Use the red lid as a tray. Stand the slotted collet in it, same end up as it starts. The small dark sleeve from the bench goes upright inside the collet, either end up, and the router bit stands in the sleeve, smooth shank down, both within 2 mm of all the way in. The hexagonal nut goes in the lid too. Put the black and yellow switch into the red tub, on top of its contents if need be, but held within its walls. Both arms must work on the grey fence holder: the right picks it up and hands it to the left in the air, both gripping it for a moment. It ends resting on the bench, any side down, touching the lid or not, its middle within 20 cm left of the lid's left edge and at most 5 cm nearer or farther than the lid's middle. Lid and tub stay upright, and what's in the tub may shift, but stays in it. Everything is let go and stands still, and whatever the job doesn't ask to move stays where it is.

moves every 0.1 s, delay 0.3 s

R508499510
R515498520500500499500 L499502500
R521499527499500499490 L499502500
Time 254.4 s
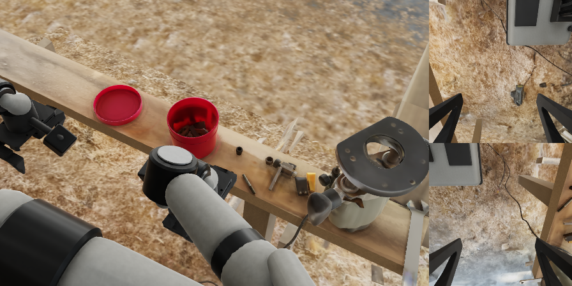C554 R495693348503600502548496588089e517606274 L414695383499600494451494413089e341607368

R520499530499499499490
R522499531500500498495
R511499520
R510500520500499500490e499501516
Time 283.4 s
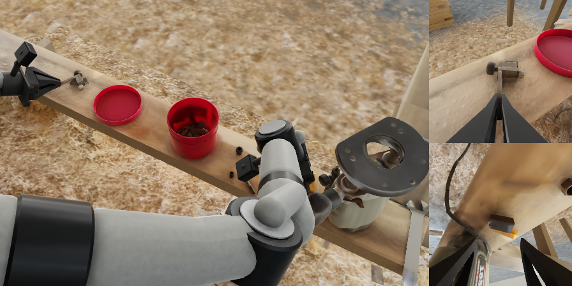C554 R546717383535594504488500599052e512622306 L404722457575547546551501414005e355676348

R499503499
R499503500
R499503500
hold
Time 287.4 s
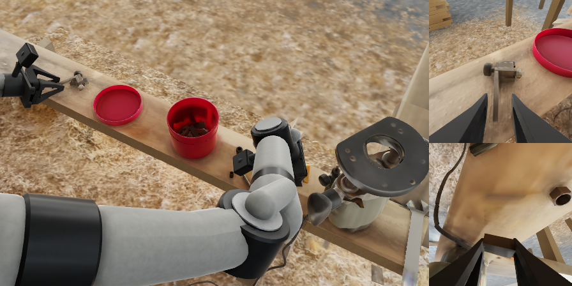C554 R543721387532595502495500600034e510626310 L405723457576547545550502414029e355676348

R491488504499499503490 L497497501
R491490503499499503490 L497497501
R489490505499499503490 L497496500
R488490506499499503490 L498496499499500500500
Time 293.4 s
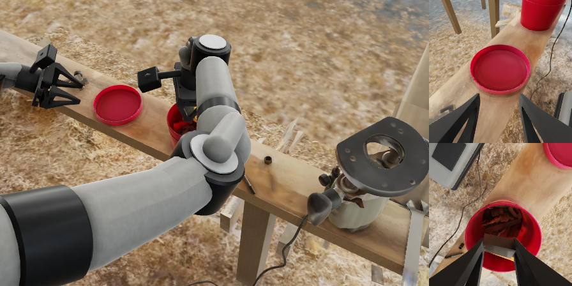C554 R485699413483598495484502599034e497622329 L421716441588548503504499400047e353670354

R499497503
R499497503
R499497503
R499497503
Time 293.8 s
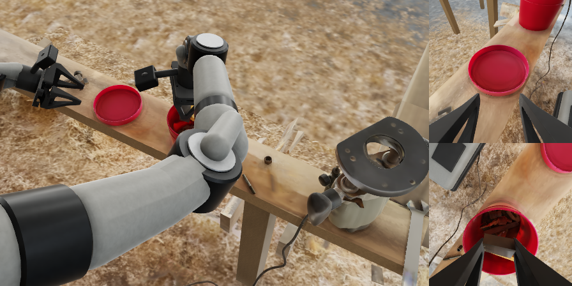C554 R484699414482598496484501599034e496622329 L422715441588548502503499400047e353670355

R499497503
R500498502
hold
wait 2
R500502500
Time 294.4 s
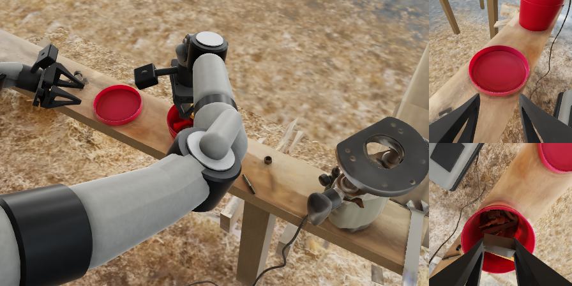C554 R483699415482598496484501599034e496622330 L422715441588548502503499400047e353670355

R499504499
R498504499
R498506499
R498507498
R499507498
R500507498
R500509498
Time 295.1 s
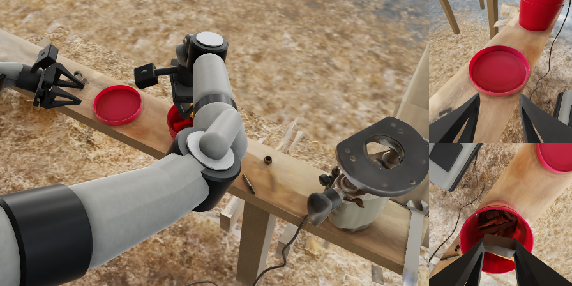C554 R483699415482598497484500599034e496622330 L422715441588548502503499400047e353670355

R500510498
R500508498
R500507498
R499507499
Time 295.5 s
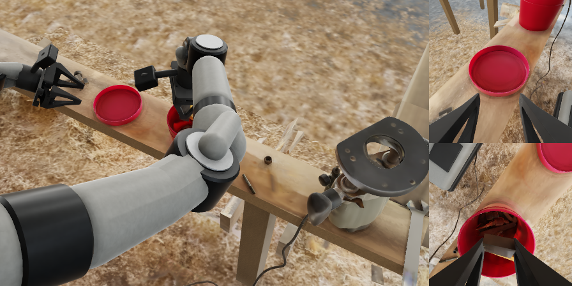C554 R483701415482598497484500599034e496623330 L422715441588548502503499400047e353670355

R499509499
R499507499
R499507498
R500507499
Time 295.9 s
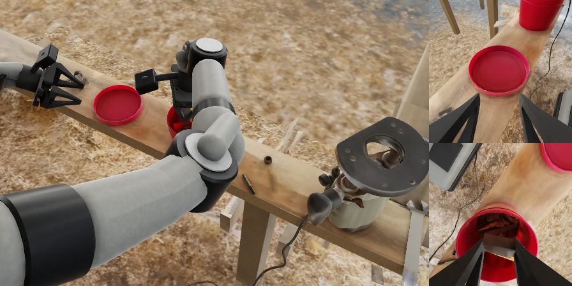C554 R483703415482598497484500599034e495624330 L422715441588548502503499400047e353670355

R500509498
R499507498
R499507499
R500508499
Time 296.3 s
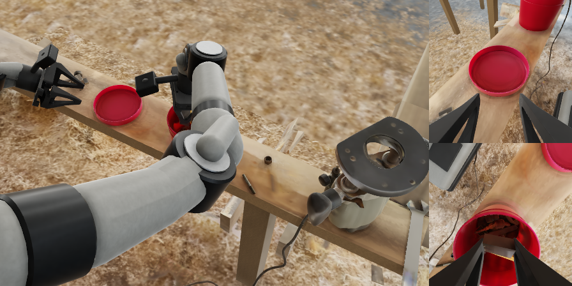C554 R483705415482598497484500599034e495625331 L422715441588548502503499400047e353670355

R499509498
R499507498
R500507499
R500508499
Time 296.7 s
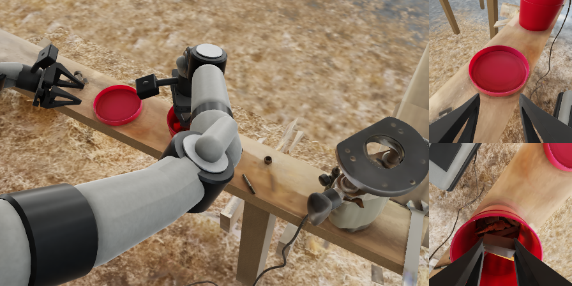C554 R483706415482598497484500599034e494626331 L422715441588548502503499400047e353670355

R499509499
R499507498
R498506499
R499507499
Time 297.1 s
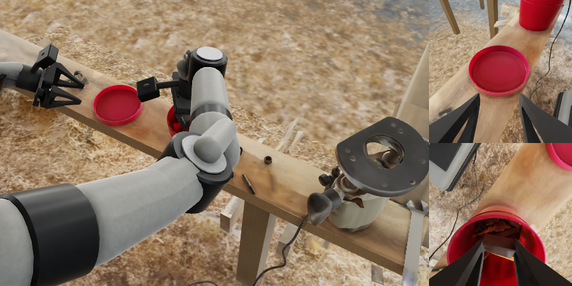C554 R483708415482598497484500599034e493627331 L422715441588548502503499400047e353670355

R499509498
R499508498
R500507498
R500507499
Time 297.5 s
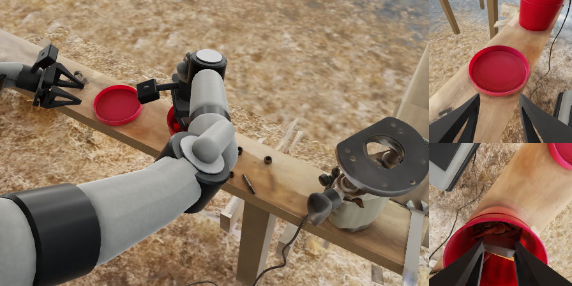C554 R483710415482598497484500599034e493628332 L422715441588548502503499400047e353670355

R499508499
R499508498
R498507499
R500507499
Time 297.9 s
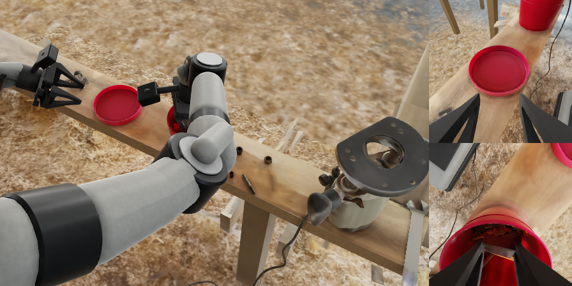C554 R483712415482598497484500599034e492628332 L422715441588548502503499400047e353670355

R500508498
R500508498
R501508497
R501509497
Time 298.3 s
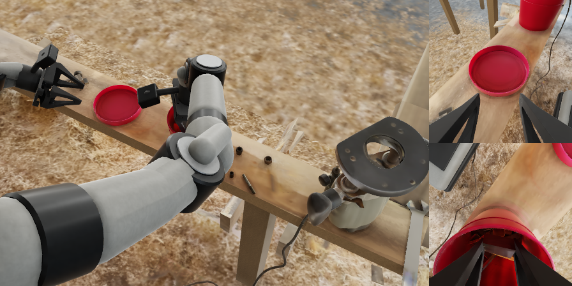C554 R483713415482598497484500599034e491629333 L422715441588548502503499400047e353670355

R501510497
R502509497
R502506497
R502504497
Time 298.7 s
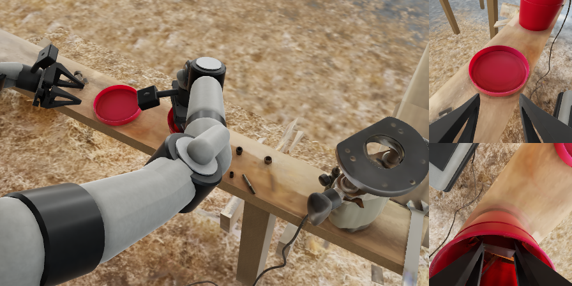C554 R483715416482598497484500599034e490630333 L422715441588548502503499400047e353670355

R502504497
R502504497
R502504497
R502504497
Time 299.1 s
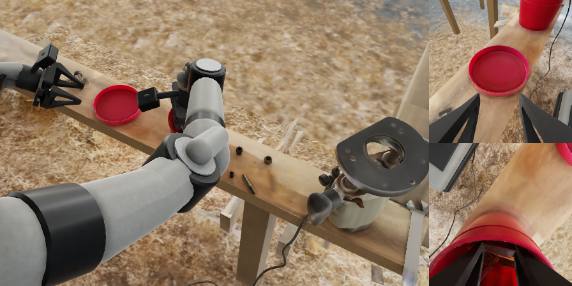C554 R482716415482598497483500599034e490631334 L422715441588548502503499400047e353670355

R500500500
R500500500
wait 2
R501501499500500500514
R501501499500500500509
R500500499500500500508
hold
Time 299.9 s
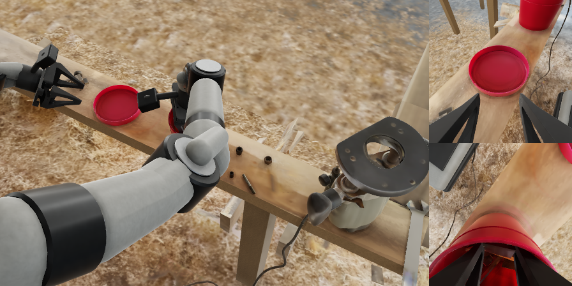C554 R483716415482598497483500599034e490631334 L422715441588548502503499400047e353670355

hold
hold
R500498500
R500495500
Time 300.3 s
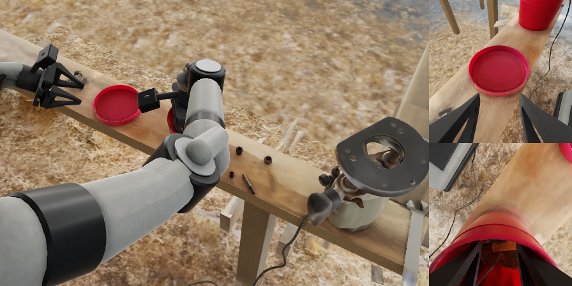C554 R483717415482598497483500599042e490631333 L422715441588548502503499400047e353670355

R500489500
R501485500
R502475502
R503470501
R504472500
R504477500
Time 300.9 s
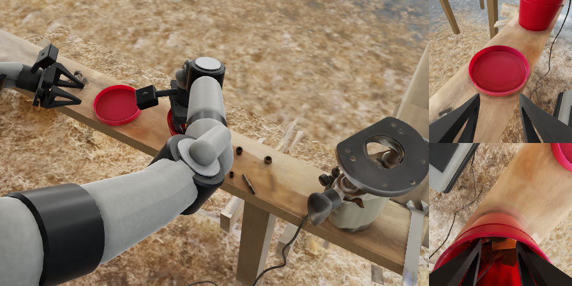C554 R482713415481598498483499599042e492629332 L422715441588548502503499400047e353670355

R508479497500507501500
R512476495502514503500
R521478493504518504500
R527482493504519504500
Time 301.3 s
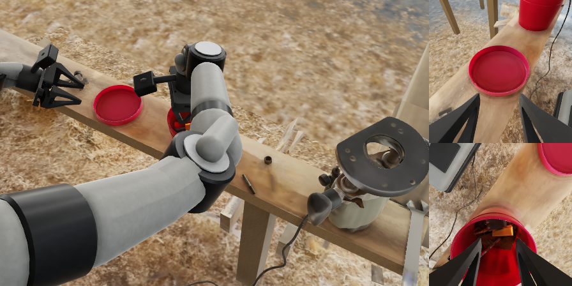C554 R482703416480598499485498599042e495625330 L422715441588548502503499400047e353670355

R529489491503519504500
R527492490504519505500
R527496490504519505500
R528501489504519505500
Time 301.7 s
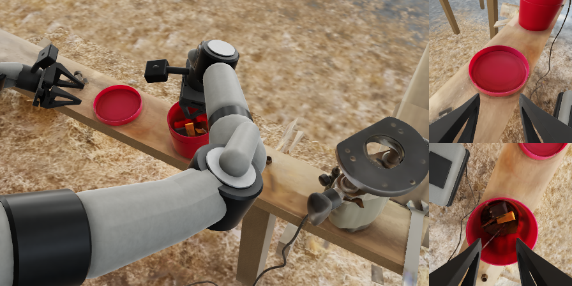C554 R488696413475596508510494599042e503621322 L422715441588548502503499400047e353670355

R527506489504520506495
R526506490504520506495
R526507491503519505500
R524509490503519505500
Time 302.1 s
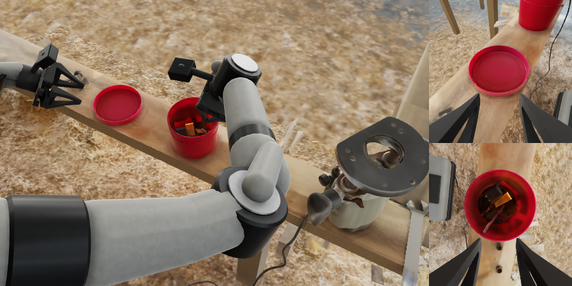C554 R498695410472594521536490593041e509620313 L422715441588548502503499400047e353670355

R523510491504519506500
R523511491504519506500
R524513491504520506500
R522514491504519506500
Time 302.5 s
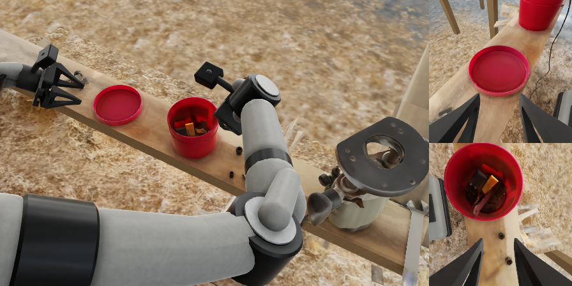C554 R508698407472590534561489579037e513623307 L422715441588548502503499400047e353670355

R521516491503519506500
R521517491503519506500
R520517493503519506500e501520488
R519517493503519506500
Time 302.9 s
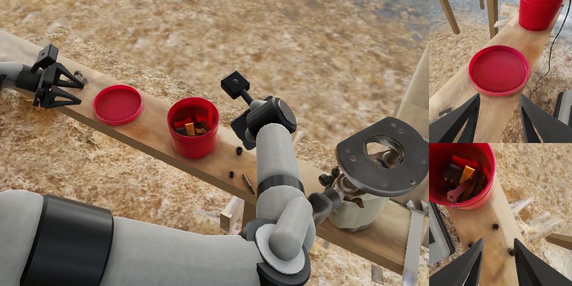C554 R518703405476585547581490558037e515628301 L422715441588548502503499400047e353670355

R515520493503518506500
R512519495503516505500
R509515497502512504500
R506511499501508503500
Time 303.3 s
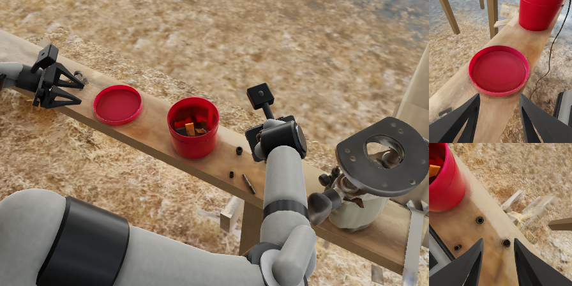C554 R526709403484580557594494534037e515635297 L422715441588548502503499400047e353670355

R504510501501506502500
R500508503502504502500
R499507503501503502500
R500505503501503501500
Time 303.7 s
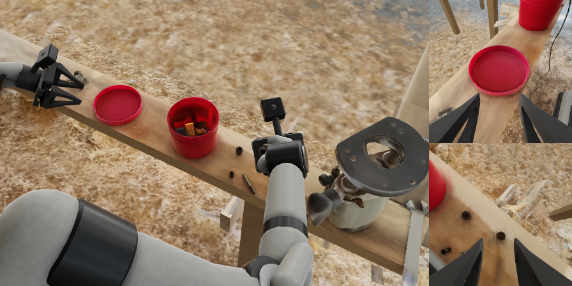C554 R531715401490579561598497519037e514640295 L422715441588548502503499400047e353670355

R500503504502503501500
R500504503502503502500
R501505502501503502500
R501504503
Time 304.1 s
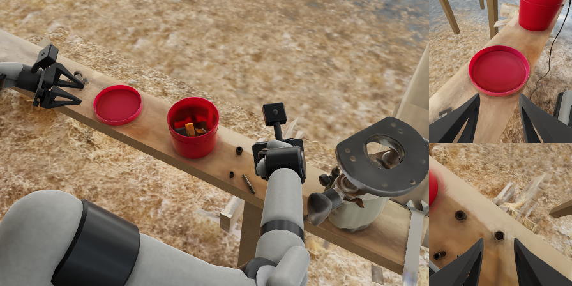C554 R531718401492578562599498514037e513642296 L422715441588548502503499400047e353670355

R499501504
R498498504
R499498503
R499498503
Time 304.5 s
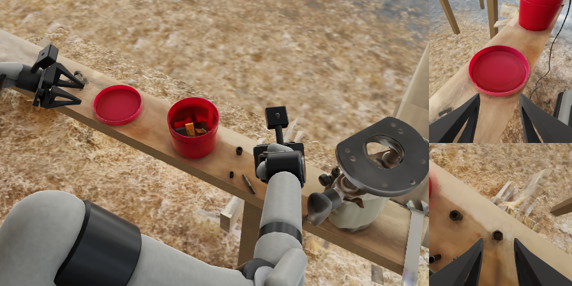C554 R532721401493578562599500511037e512644296 L422715441588548502503499400047e353670355

R499498503
R499498503
R499498502
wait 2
R497490504
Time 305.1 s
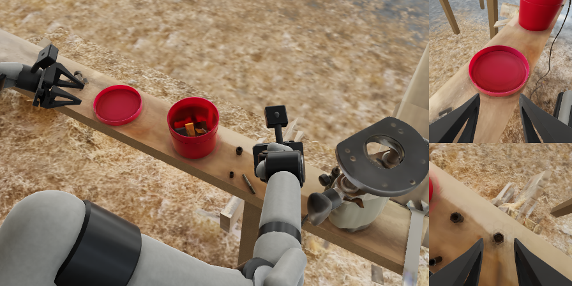C554 R532720402493578563599500511037e512644297 L422715441588548502503499400047e353670355

R493482507
R489485511
R489491514501498499500
R489498511
R492504507
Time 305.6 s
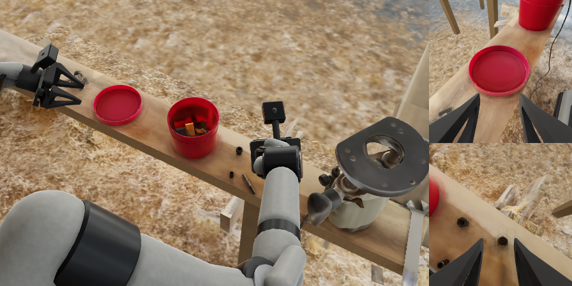C554 R530717404493577563599501511037e512644297 L422715441588548502503499400047e353670355

R496508503
R497508502
R497507502
R497507502
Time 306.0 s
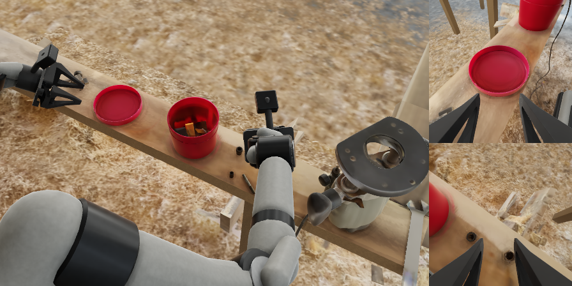C554 R526716408492576564599501512037e511644300 L422715441588548502503499400047e353670355

R497506502
R497506502
R497507502
R498505500
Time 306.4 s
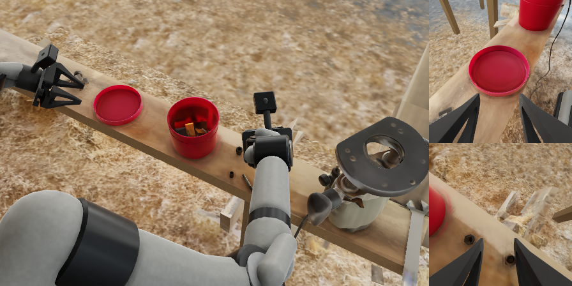C554 R526718409492577564599500512037e510645301 L422715441588548502503499400047e353670355

R498503499
R499502499
R499501499
hold
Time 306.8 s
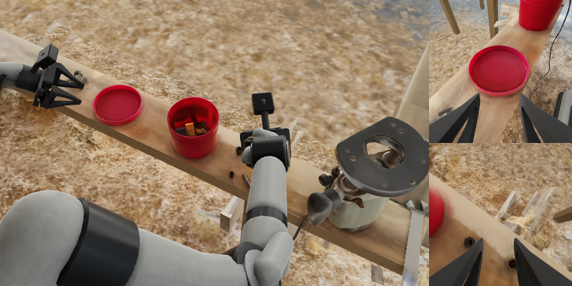C554 R525720410493577564599500512037e509646303 L422715441588548502503499400047e353670355

hold
R497491503499497500500
R493482507499495500500
R491483515500493500500
R490488520501492499500
R488496517500493500500
R490503512500495501500
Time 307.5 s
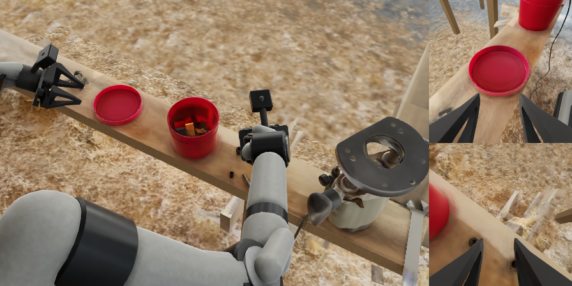C554 R524717411490577563599500516037e509645304 L422715441588548502503499400047e353670355

R494506509500497501500
R495506507500497500500
R495504506
R497502506
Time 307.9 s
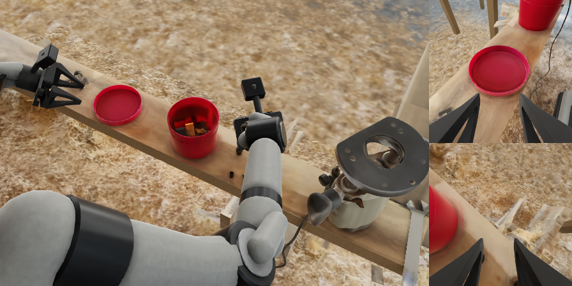C554 R520717416485577562597500524037e507644309 L422715441588548502503499400047e353670355

R498501505500498500500
R498501505
R499500506
R498500506501499501500
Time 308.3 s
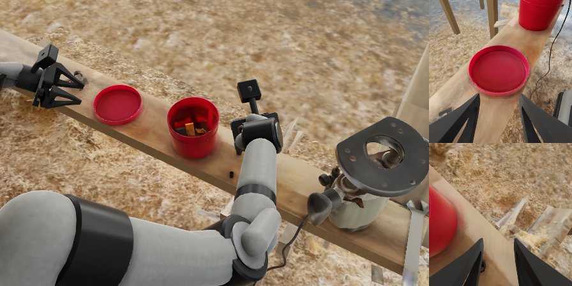C554 R519720418484578561596500526037e505645312 L422715441588548502503499400047e353670355

R498499504
R499498502
R500497502
R500497502
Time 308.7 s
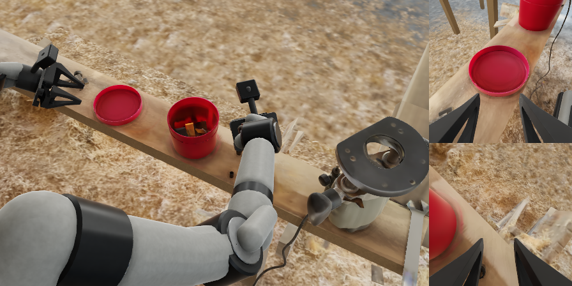C554 R518721419483578561596500528037e504645313 L422715441588548502503499400047e353670355

R500498502
R500498501
R500498501
R500498501
R501498501
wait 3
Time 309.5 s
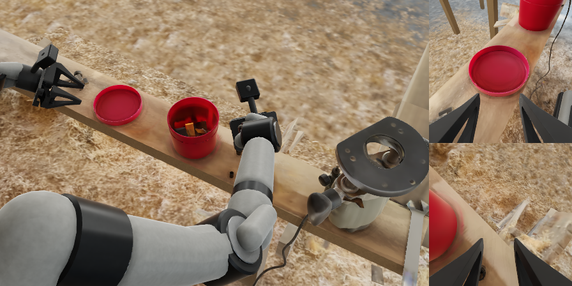C554 R518721420482577561596500528037e504645314 L422715441588548502503499400047e353670355

hold
R502491496
R505481492500502500500
R514475483500506499500
R522479474499509498500
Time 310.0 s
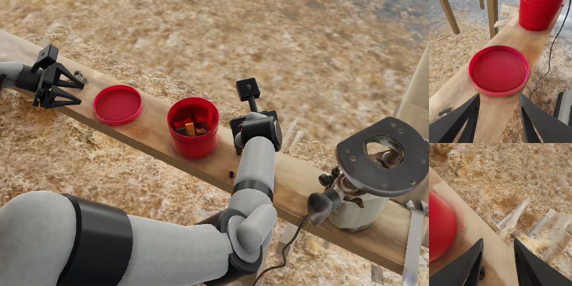C554 R518720420482577561596500528037e505644313 L422715441588548502503499400047e353670355

R526492466498509499500
R525503466498508500500
R517509474498506500500
R512513480498505500500
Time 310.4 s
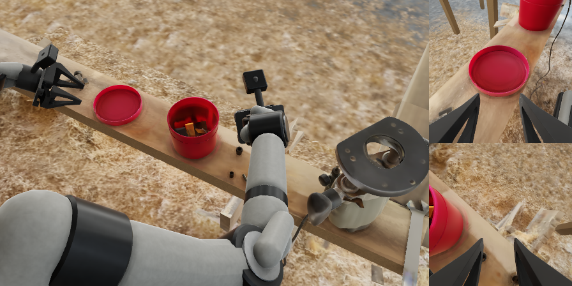C554 R522709415486576564598500522037e510641306 L422715441588548502503499400047e353670355

R509512485499505500500
R509514485499505500500
R509511487499504500500
R506510492
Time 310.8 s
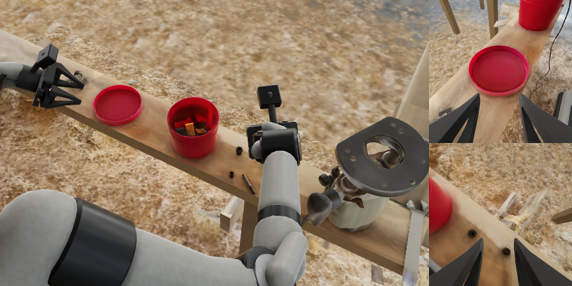C554 R528712407490577563599500515037e513641298 L422715441588548502503499400047e353670355

R503509496
R502510497
R503511495499502499500
R503509497
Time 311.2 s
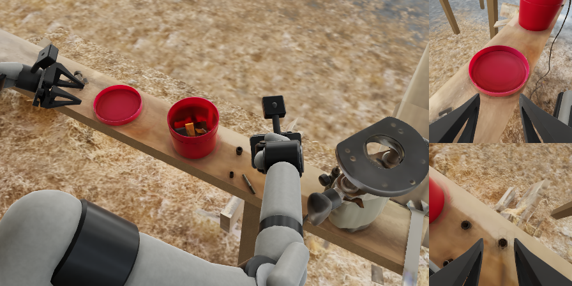C554 R530715403492577563599501512037e513642296 L422715441588548502503499400047e353670355

R501508499
R501508498
R501508497500501500500
R500507498
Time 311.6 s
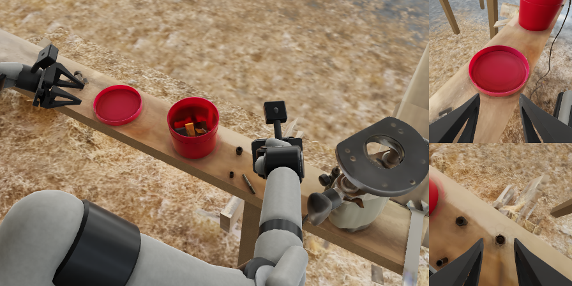C554 R531718402493577563599500510037e513643296 L422715441588548502503499400047e353670355

R500505498
R499503499
R500502499
R500502499
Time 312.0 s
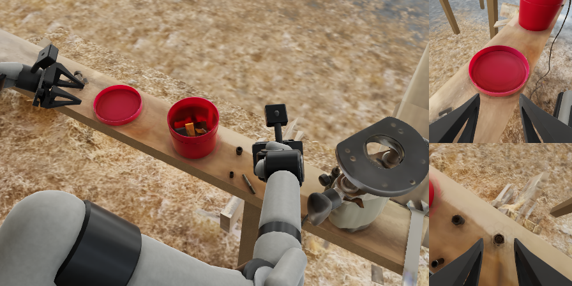C554 R531720402494577563600500510037e512644296 L422715441588548502503499400047e353670355

R500502499
hold
hold
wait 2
R500505502
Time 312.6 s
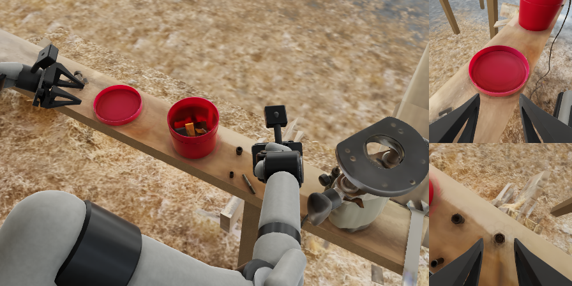C554 R531720402494577563600500509037e512644296 L422715441588548502503499400047e353670355

R500510504
R498512503
R497508501500499501500
R498505502
R499505502
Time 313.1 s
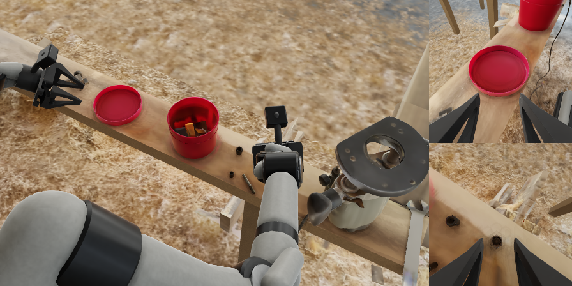C554 R532722403495577563600499509037e511646298 L422715441588548502503499400047e353670355

R498506502
R498506501
R498505501
R498505500
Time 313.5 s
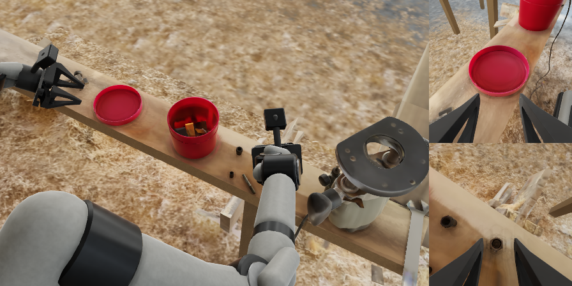C554 R532725403495577564600499509037e510647299 L422715441588548502503499400047e353670355

R498505501
R499504500499499501463
R498502500499499501463
R498500500500499501478
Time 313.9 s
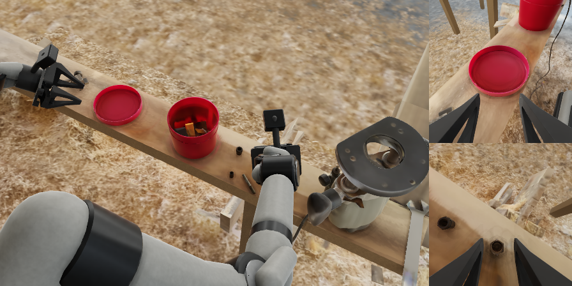C554 R532726404495577564600499509037e510648300 L422715441588548502503499400047e353670355

R499500500500499501485
R499500500500499501485
R500500499500499501485
hold
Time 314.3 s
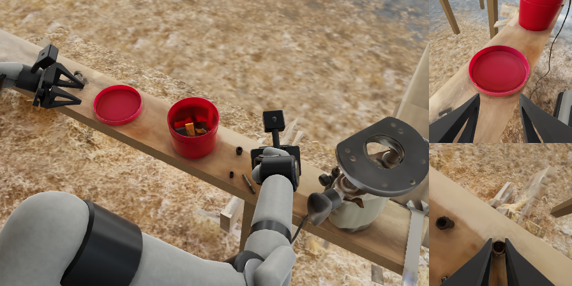C554 R531727404495577563600499510015e509648301 L422715441588548502503499400047e353670355

hold
hold
hold
R496489501
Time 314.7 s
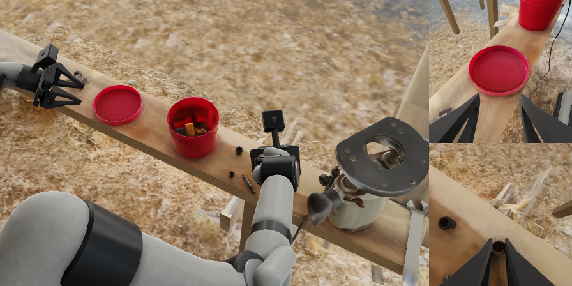C554 R531727404493577564599500510015e509648300 L422715441588548502503499400047e353670355

R491477503
R480462511500498500490
R474456515500497499490
R467457519501496499490
R464461520500495499490
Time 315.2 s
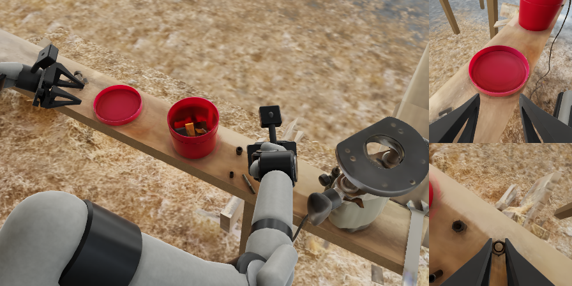C554 R528722405492577563599501512015e510646300 L422715441588548502503499400047e353670355

R460467520500495500490
R455467523501495500490
R454474522501495501490
R460482518500496500490
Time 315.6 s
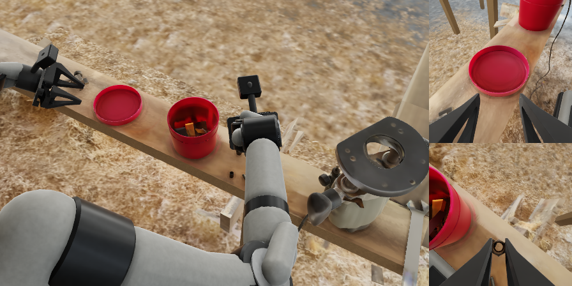C554 R516707411489578562599500517015e512641302 L422715441588548502503499400047e353670355

R465487515500497500490
R475491510
R474494510500497500490
R469499511500497500490
